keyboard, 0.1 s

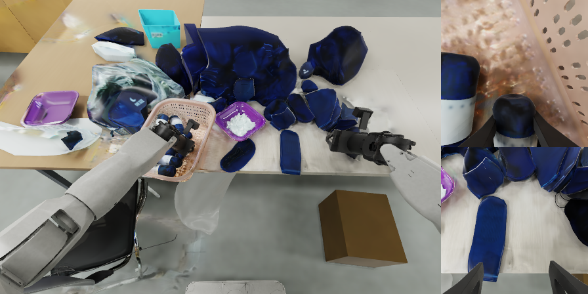R 383 600 413, -9 74 66, 99 17 -5, 61. L -140 777 496, 28 91 31, 77 -1 -64, 27. Base. Head 0 57. Camera 799, -1 84 54, 100 1 0

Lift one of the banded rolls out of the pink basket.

R> d1 x1 L> x13
